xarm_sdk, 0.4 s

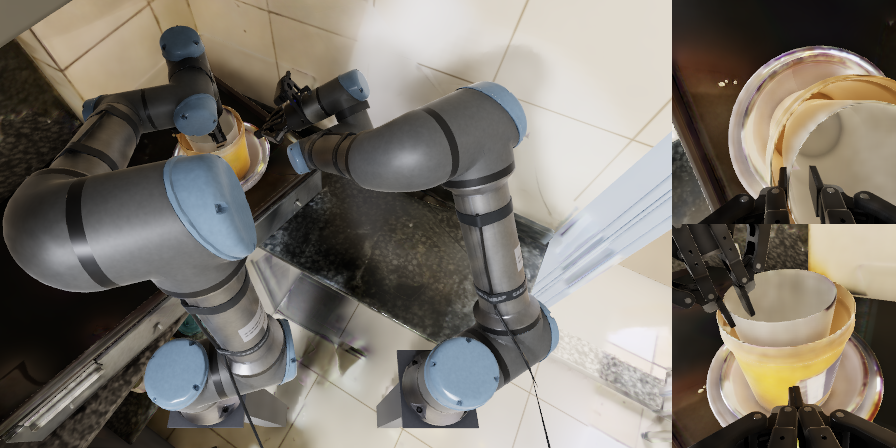R 623 180 333, 0 84 -54, 100 -5 -8, 0. L 571 276 369, 13 8 -99, 86 50 15, 22. Camera -109 -37 1134, 49 1 -87, 0 -100 -1
right.set_servo_cartesian([623.3, 179.9, 332.6, -171.8, -57.1, 80.0])
right.set_gripper_position(0)
left.set_servo_cartesian([570.8, 276.2, 369.4, 171.4, -0.1, 120.1])
left.set_gripper_position(215)

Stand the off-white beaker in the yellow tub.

right.set_servo_cartesian([623.3, 180.0, 332.7, -171.8, -57.1, 80.0])
left.set_servo_cartesian([567.1, 274.0, 400.9, 171.4, 0.0, 120.0])
